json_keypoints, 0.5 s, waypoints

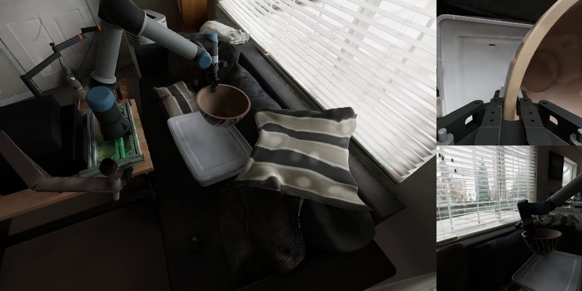R 588 61 407, -10 -30 -95, 16 -94 29, 13. Camera 202 -972 1180, 24 60 -76, 92 -38 -1
{"arm": {"points": [600.9, 97.3, 520.4, 585.8, 76.3, 402.1, 591.1, 45.4, 411.5]}}

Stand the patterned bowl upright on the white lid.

{"arm": {"points": [593.7, -34.1, 456.2, 571.9, -62.0, 341.1, 567.2, -80.1, 348.1]}}
